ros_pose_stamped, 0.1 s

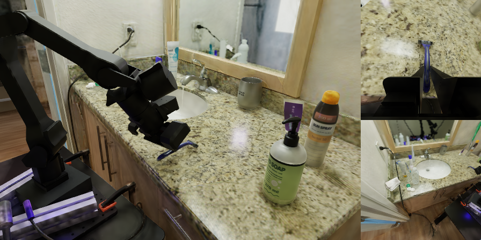R 194 -251 35, 46 -30 -84, -26 -95 20, 10. Camera -247 -564 376, 75 49 -44, 55 -83 1
pose: {position: {x: 0.1938, y: -0.2507, z: 0.0349}, orientation: {x: 0.953, y: -0.099, z: 0.254, w: 0.132}}
gripper: {position: 0.0102}

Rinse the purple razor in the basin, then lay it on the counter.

pose: {position: {x: 0.1927, y: -0.2504, z: 0.0344}, orientation: {x: 0.952, y: -0.099, z: 0.257, w: 0.133}}
gripper: {position: 0.0000}
